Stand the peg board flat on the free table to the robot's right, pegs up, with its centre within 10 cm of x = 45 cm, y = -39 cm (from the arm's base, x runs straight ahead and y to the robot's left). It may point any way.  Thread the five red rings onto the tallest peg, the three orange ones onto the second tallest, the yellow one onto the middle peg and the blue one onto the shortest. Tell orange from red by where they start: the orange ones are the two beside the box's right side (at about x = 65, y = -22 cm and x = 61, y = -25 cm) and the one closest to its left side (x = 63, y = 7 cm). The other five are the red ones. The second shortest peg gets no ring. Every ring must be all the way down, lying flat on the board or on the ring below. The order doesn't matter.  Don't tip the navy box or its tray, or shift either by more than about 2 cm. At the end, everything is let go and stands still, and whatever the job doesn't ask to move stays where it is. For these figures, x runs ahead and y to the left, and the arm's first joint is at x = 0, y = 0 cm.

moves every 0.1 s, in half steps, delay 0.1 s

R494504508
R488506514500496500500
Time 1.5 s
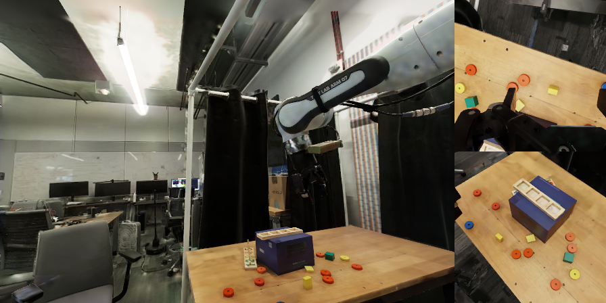C492 R575526405525597500419521446084e617459301

R472516538499490502500
R455522558499484504500
R431534590498472507500
R415544611496464507500
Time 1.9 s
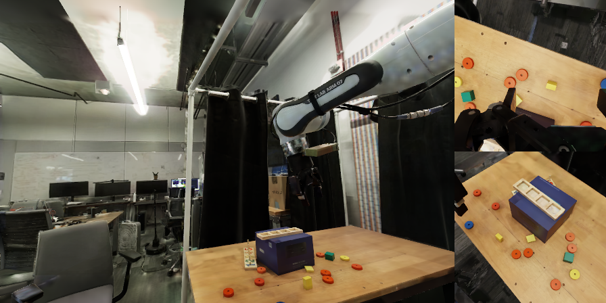C492 R571529410523597502422520441084e615459307

R400552633495454510500
R392558646493446511500
R388560653491440511500
R384560656489436512500
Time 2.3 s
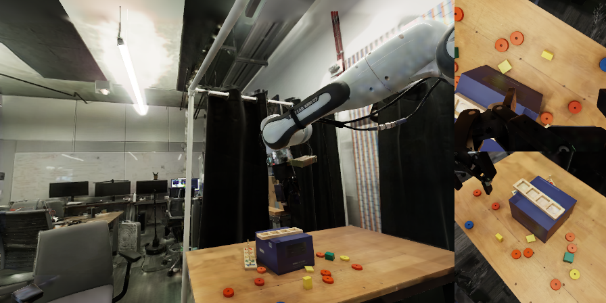C492 R556538428518598505438515423084e607458323

R382558657487436512500
R380558657485436513500
R385554652487440512500
R388552647487444512500
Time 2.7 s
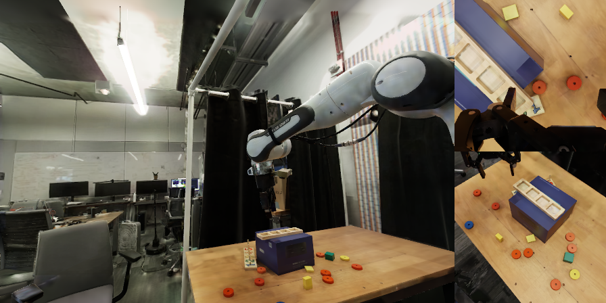C492 R543546445513599504461509408084e599463342

R398546633488454510500
R406540618490462509500
R420532595491470505500
R432522579491476505500
